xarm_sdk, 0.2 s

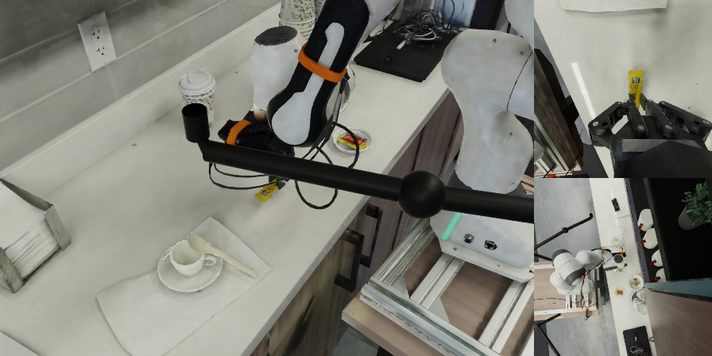R 357 169 42, 3 -4 -100, 100 -3 3, 22. Camera -125 732 729, 49 -55 -68, -75 -66 -2
arm.set_servo_cartesian([356.6, 169.0, 42.1, 178.1, 2.1, 88.3])
arm.set_gripper_position(209)

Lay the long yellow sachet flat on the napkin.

arm.set_servo_cartesian([341.2, 211.6, 72.6, 180.3, 0.1, 96.3])
arm.set_gripper_position(0)
